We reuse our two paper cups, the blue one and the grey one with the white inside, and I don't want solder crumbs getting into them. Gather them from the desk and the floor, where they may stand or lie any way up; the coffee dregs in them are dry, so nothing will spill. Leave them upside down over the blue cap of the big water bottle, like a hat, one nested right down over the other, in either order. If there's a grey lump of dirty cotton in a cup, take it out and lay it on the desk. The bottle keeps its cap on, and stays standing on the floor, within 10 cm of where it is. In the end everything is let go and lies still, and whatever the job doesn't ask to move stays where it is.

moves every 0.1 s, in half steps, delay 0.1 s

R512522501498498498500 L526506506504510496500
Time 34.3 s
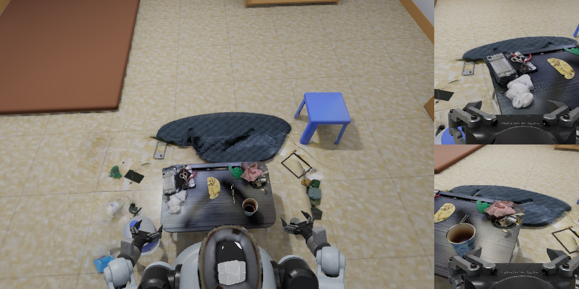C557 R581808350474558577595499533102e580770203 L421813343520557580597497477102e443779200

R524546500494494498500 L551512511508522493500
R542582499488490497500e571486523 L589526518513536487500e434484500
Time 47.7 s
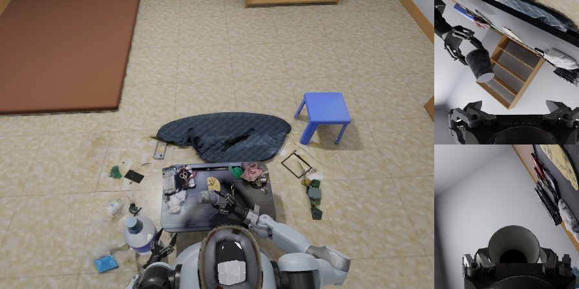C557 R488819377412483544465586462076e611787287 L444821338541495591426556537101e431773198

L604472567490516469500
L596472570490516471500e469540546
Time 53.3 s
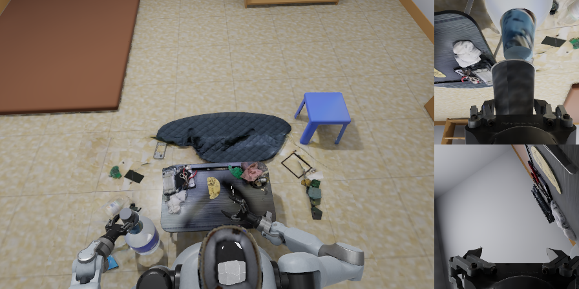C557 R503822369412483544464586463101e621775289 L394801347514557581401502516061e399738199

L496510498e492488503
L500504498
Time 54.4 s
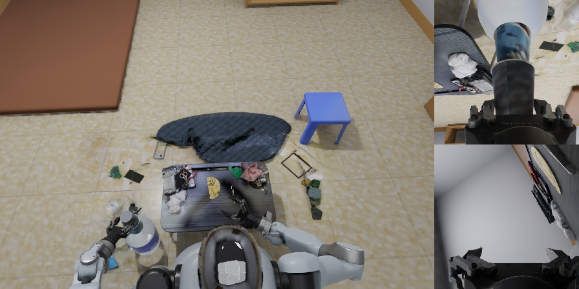C557 R503822369412483545464586463101e621775290 L393810347515558580402500518061e396737201

L500560502
L498554502
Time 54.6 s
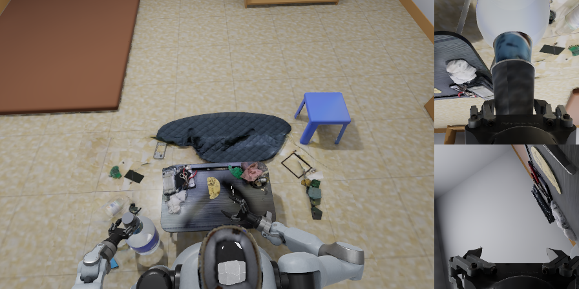C557 R503822369412483545464586463101e621775290 L393816347515558580402500518061e395739203

L498550502e481506521
L498534504e483500517
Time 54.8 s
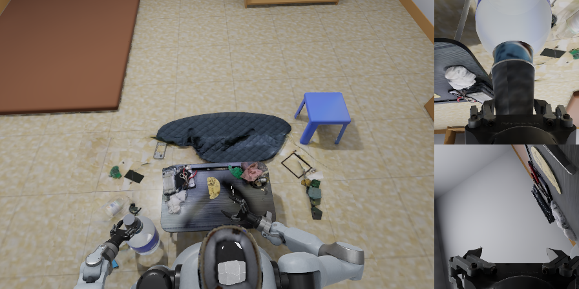C557 R503822369412483545464586463101e621775290 L393821347515558580402500518061e393740204

L500524500
L500510502
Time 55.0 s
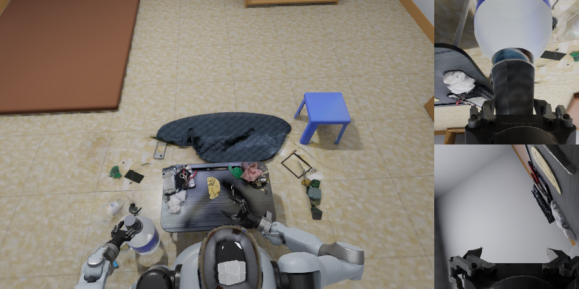C557 R503822369412483545464586463101e621775290 L393824347515558580402500518061e392740206

L500504502
hold
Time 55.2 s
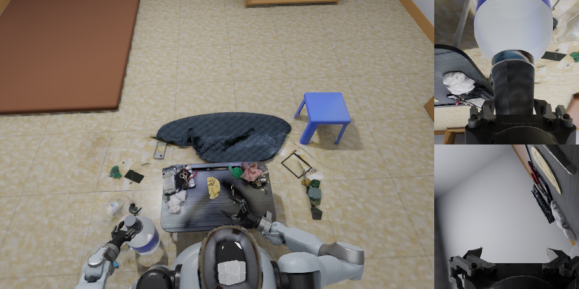C557 R503822369412483545464586463101e621775290 L393825347515558580402500518061e392740206

hold
L500500502500500500530
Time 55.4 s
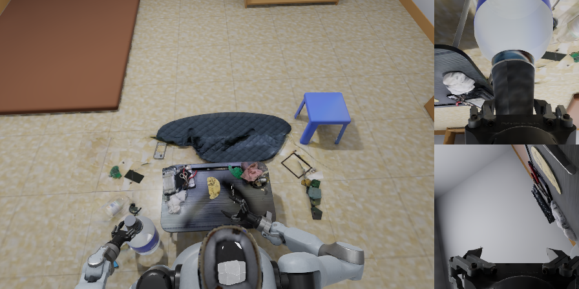C557 R503822369412483545464586463101e621775290 L393825347515558580402500518061e392740206

L500500502500500500530
L500500500498500500524
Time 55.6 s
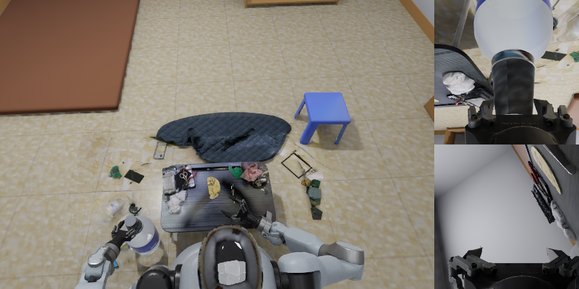C557 R503822369412483545464586463101e621775290 L393825348515558580402500518074e392740206

L500502500498500500507
hold
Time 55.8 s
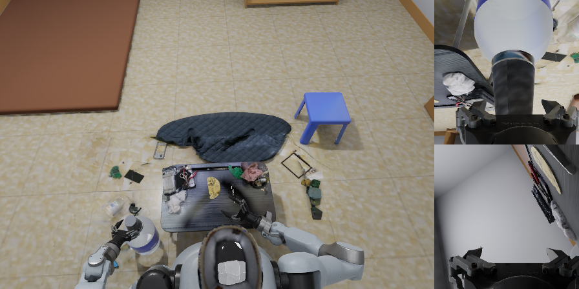C557 R503822369412483545464586463101e621775290 L393825347515559580402500518089e391740206

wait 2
L495486480500500500505
L492474461500500500505
